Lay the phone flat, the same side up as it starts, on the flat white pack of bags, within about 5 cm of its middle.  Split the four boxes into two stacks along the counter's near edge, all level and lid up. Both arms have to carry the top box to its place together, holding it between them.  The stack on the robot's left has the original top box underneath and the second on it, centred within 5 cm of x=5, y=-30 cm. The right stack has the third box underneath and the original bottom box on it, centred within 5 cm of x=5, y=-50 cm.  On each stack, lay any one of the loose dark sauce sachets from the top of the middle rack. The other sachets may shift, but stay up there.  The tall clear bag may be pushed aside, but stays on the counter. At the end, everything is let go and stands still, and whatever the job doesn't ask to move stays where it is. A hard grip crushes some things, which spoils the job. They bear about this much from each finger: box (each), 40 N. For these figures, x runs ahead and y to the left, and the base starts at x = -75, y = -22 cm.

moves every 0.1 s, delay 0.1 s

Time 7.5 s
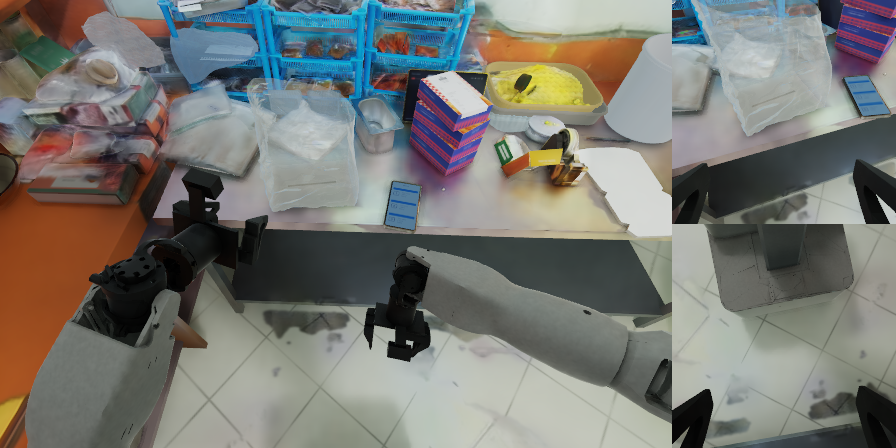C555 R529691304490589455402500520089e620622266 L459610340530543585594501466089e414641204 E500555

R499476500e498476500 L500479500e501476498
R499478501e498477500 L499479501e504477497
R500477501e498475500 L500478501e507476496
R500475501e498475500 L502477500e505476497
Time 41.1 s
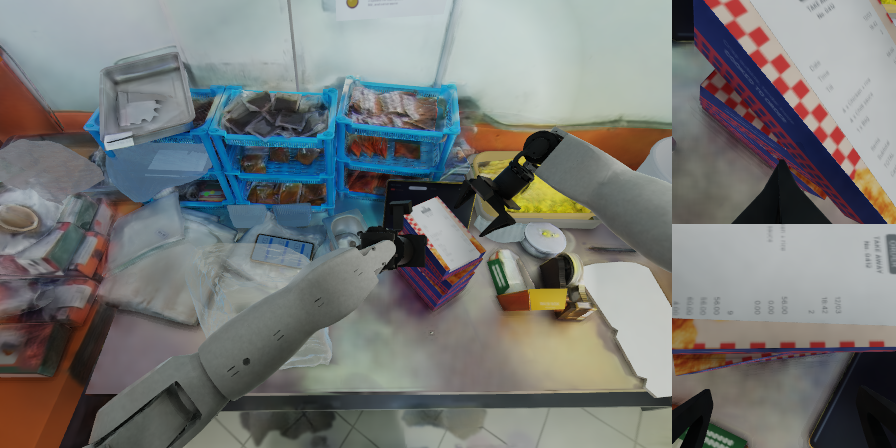C555 R581668365449582477457499590090e634599276 L546670347550575542586458472000e436642255 E500555

R471499486 L520495509499500498500
R475500488499498503500 L522488503500501496500
R479495492499498504500 L518483500501502496500e503494510
R475490492499497505500 L519477499501502494500e501493511
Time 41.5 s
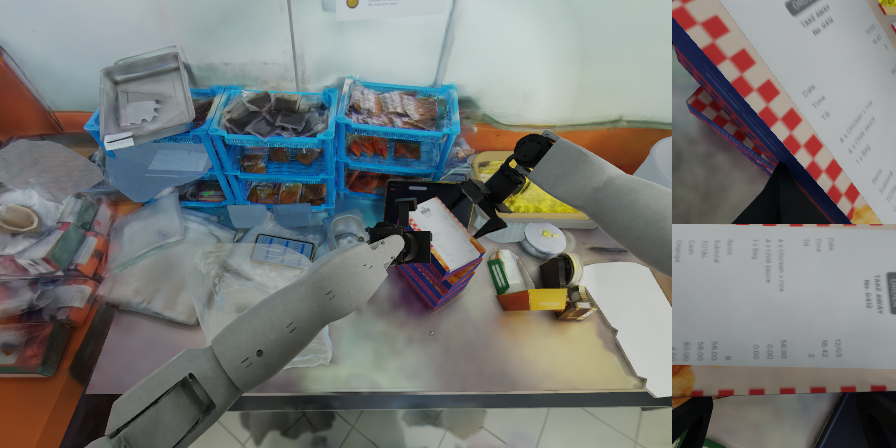C555 R575667362449582476457499590090e635599275 L549671349549576542587459474000e440642257 E500555

R475482490499498505500 L515469497501502494500
R474475489499498505500 L512463495502502494500
R469477479498501505500e513490493 L507464486502503494500
R466483469498504504500e518492486 L502470479501504494500
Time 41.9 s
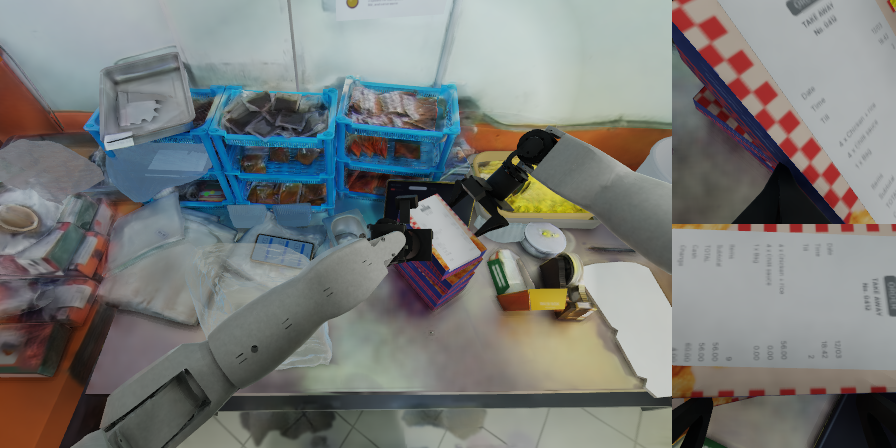C555 R573662361448582477458499591090e638598272 L548667348547578543588461475000e437641258 E500555

R459490454498508504500 L494479467500506494500e469494492
R454495444498510504500 L489484459500507495500e461492488
R451498437498512505500 L485486454500507496500
R451496436498512505500 L485485453500507496500
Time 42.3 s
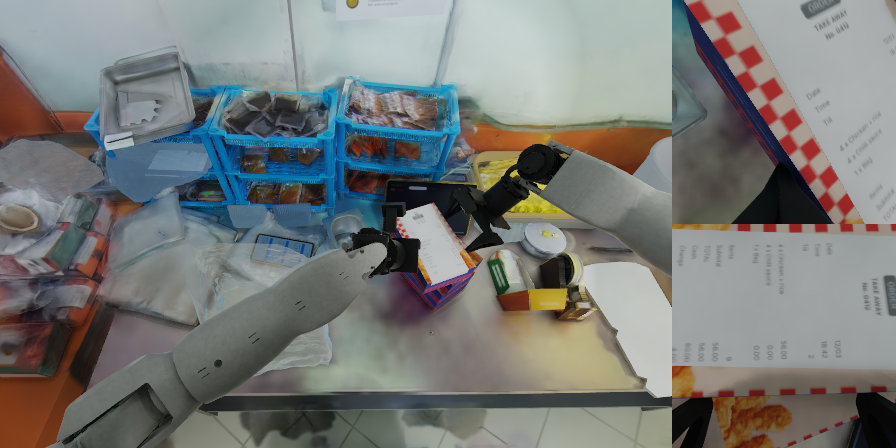C555 R564660347445583486473498596090e647596263 L537664339545579542589464472000e425639254 E500555

R452494436497512505500 L489486451499507495500
R452494438498512505500 L489486450498508495500e460485483
R452494439499512505500 L489487450498508495500e459481485
R452492440499511505500e505514471 L489486450498508495500
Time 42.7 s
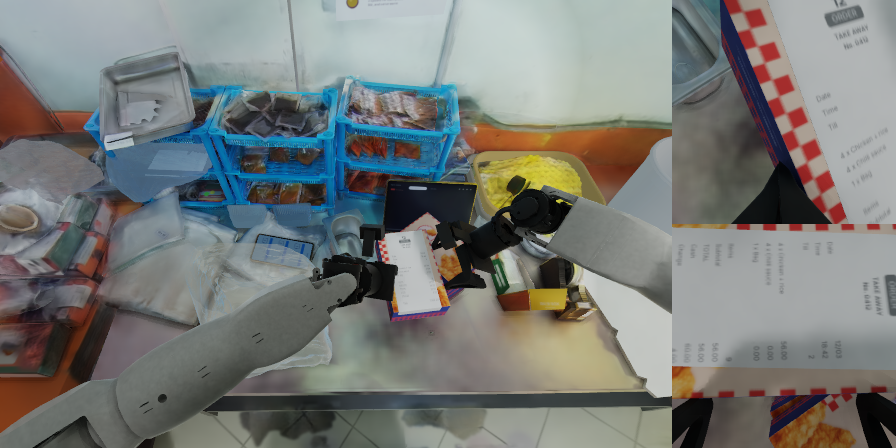C555 R552661327443582499495498600090e654596250 L524664325542581541590468469000e410635246 E500555

R454494444499511505500e500518473 L492488452499508494500
R455499445499512504500 L495493454499507494500
R458511449499511504500 L499507456497507494500
R462518455499507505500 L504516458496507494500e480489481
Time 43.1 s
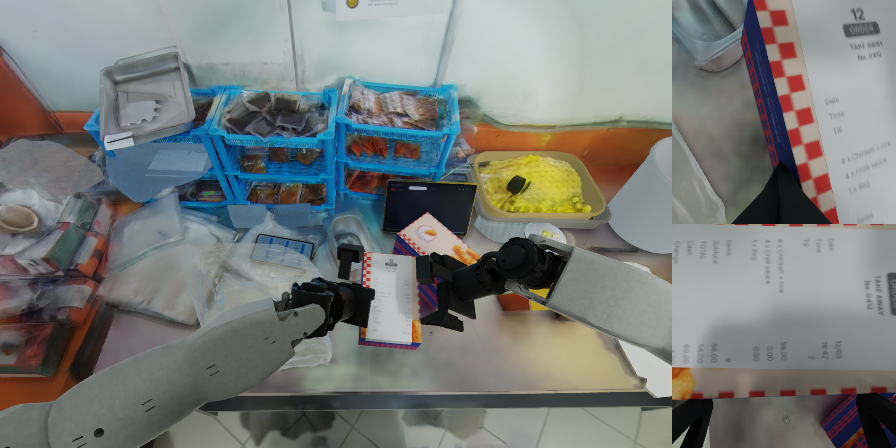C555 R541662311444582511515497599090e655601240 L512665314541582541590472465000e396629239 E500555

R467527469499503506500 L510526468497506493500e490495484
R469532479500501506500 L513532476498506493500
R473536488500499507500 L518536483498504492500
R475538490499498507500 L521539483497504492500
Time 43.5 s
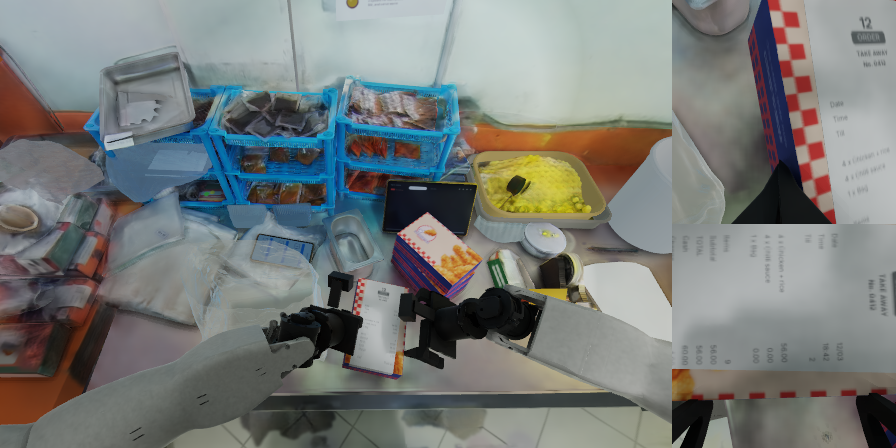C555 R536678301445582515523497597090e653609233 L508679307541582539589473463000e391626233 E500555

R476537493500498506500 L523539485497503492500
R476536495500498506500 L525538488498503492500e518516488
R476531497500498507500 L525532489498503492500e519516489
R476528496500497507500 L526529487497503492500
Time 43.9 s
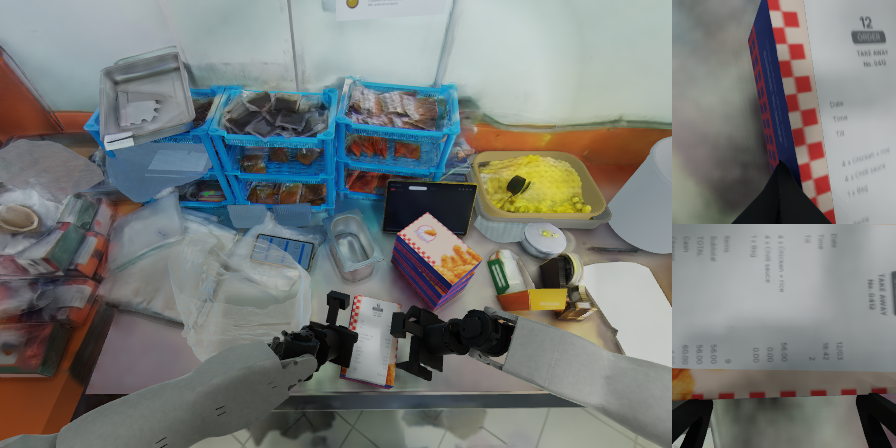C555 R535697300445582515523498597090e648616232 L507698306541582539589473463000e394630230 E500555

R476516496500497506500 L526518487498503492500
R476507497501498506500e485515497 L527509489498503492500
R476496497501498506500e489511497 L527496490499503491500
R477490498501498507500 L527490489499504491500
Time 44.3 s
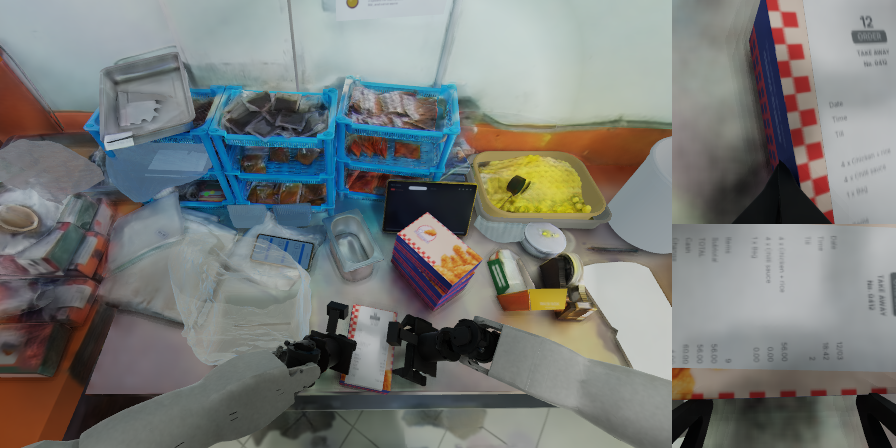C555 R534707300445582514523499597090e644620232 L507709305541583539589473464000e397633228 E500555

R478490496500498506500 L529487488498504491500
R479490496500498506500 L529487487498504491500
R479490496500498505500 L529487487498504491500
R479490496500498505500 L528487488498504491500
R479490496500498505500 L529487487498504491500
R479490496500498506500 L529487487498504491500
R488497496499499503500 L516491494499503494500
R497504497499499500500 L503496500500502497500
R503502496 L497495502500502498500
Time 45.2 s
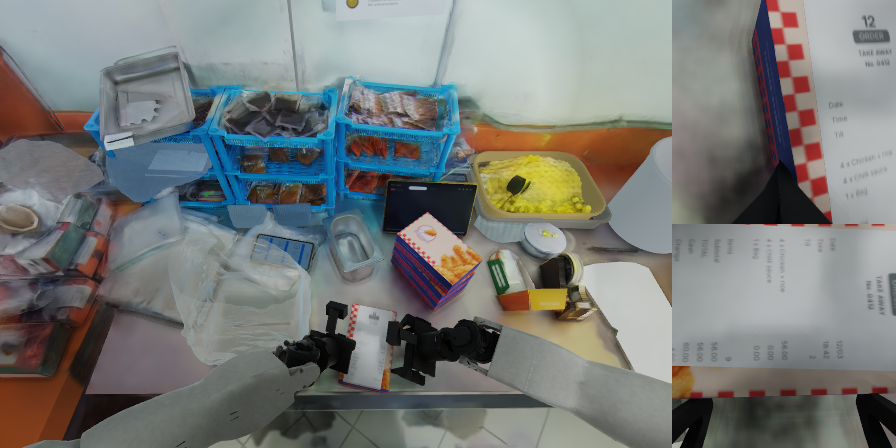C555 R534708300444582514523498597090e644621231 L506710306541583539589473463000e397633228 E500555

R508500495499500500500 L492495502
R511493496 L490490502
R512488497 L490486503
R508480499 L494478502
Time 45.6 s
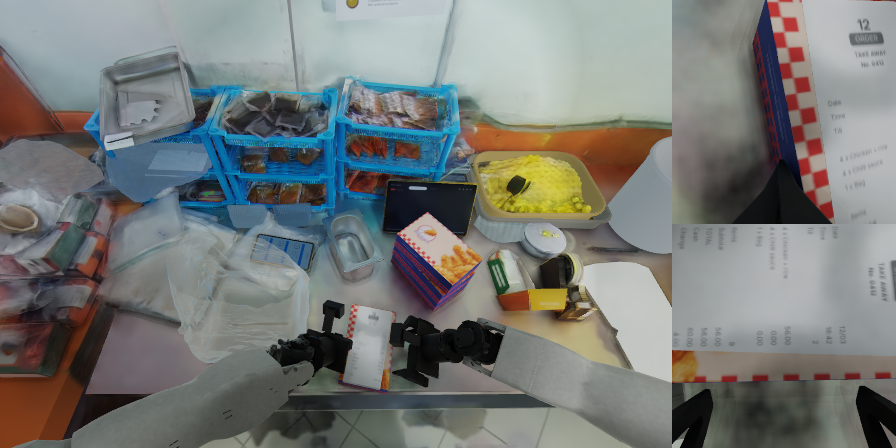C555 R536707299444582514523499597090e645620230 L505708306544582538588471462000e395631228 E500555

R504474501500499500500 L497473502e495495496
R502459502 L502459502e495495496
R503448504500498500500 L503449501
R506439510 L506445496
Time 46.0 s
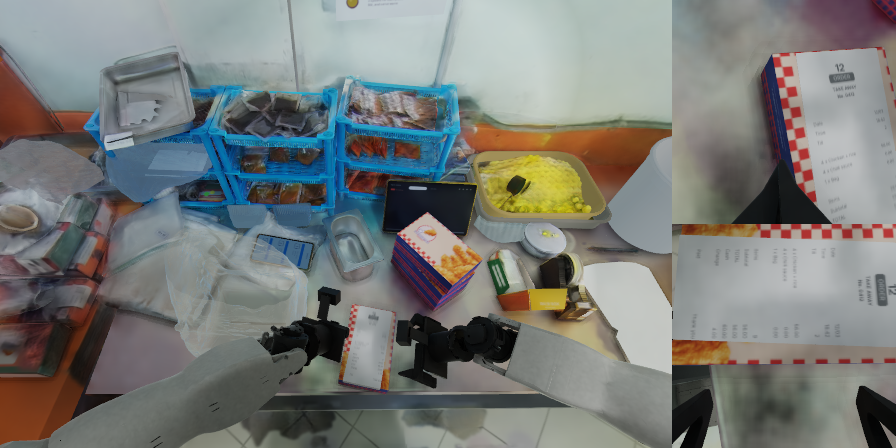C555 R537697297444582511521501598090e649615230 L504695309543581539588471462000e392629228 E500555

R508440513502498499500 L503445499
R512450515501495499500e512479507 L506452506
R515457521500492500500e509480510 L512458510
R522469534501489500500 L518470516501501499500
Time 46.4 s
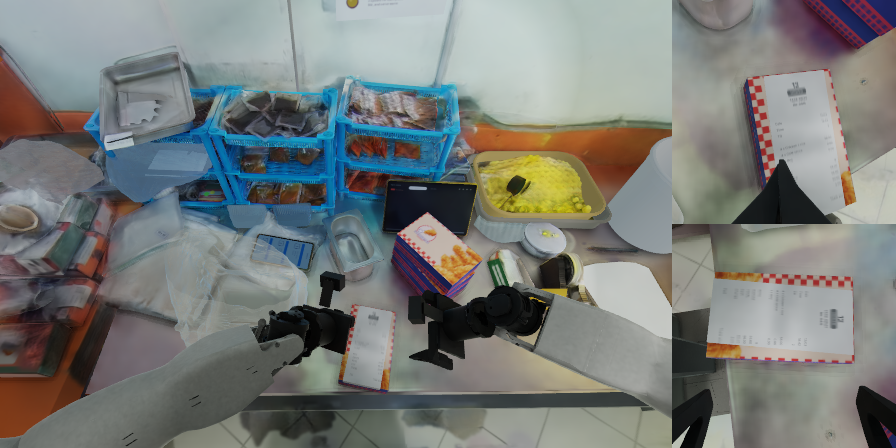C555 R540675301443581508515501599090e655606233 L505676308543582538588471462000e390627230 E500555

R530478543502487499500 L525477519500501498500
R535487555503486499500 L531486523500501497500
R535492556502485499500 L532492528500501497500
R534496557502485499500 L533496528e527506532
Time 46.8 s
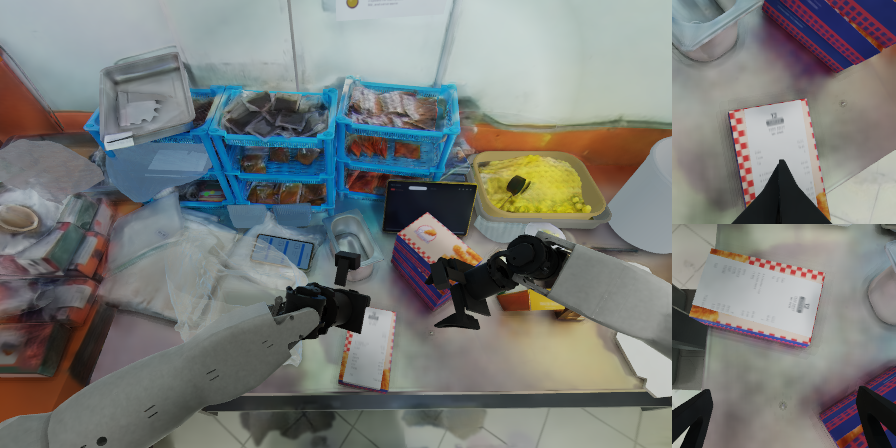C555 R552669316442582497495501600090e655601241 L514670316545581537587469462000e398630238 E500555

R528495556501483500500 L534496527500502498500e526503534
R526495557501483501500 L535494529501502497500
R525495559502483501500 L535493532501501497500
R524495558502483501500 L538496528
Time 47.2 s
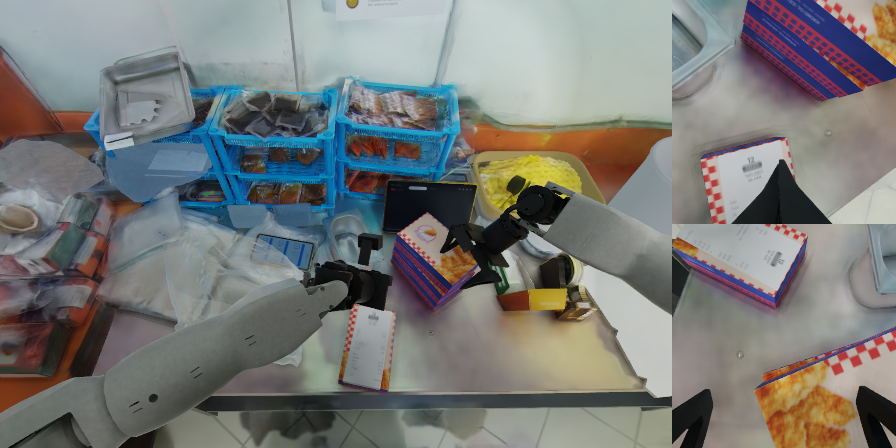C555 R566669336445582483471501596090e649601254 L526670326548580536586467461000e408633249 E500555

R523496557501483500500e462505546 L540497526499502497500e532498534
R520496555501484500500e459502546 L539497525500502497500e529494534
R516497552501484501500 L536494528
R509502540501488501500 L526499526
